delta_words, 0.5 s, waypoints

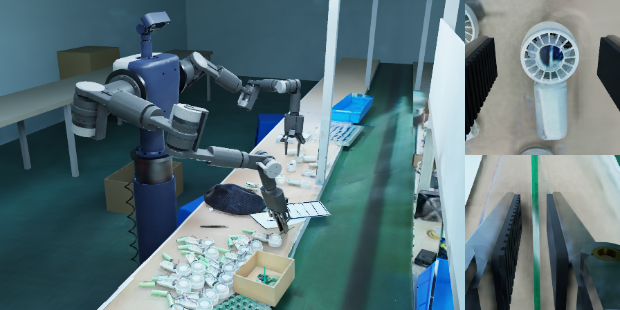R 191 852 1541, 28 93 25, 68 -1 -74, 14. L 291 771 2136, -1 100 -1, -95 -1 31, 52. Camera 872, 0 34 94, 100 0 0

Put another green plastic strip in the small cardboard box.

R right 1 down 2 tipaway 0 close 1 L right 0 tipaway 0 open 2
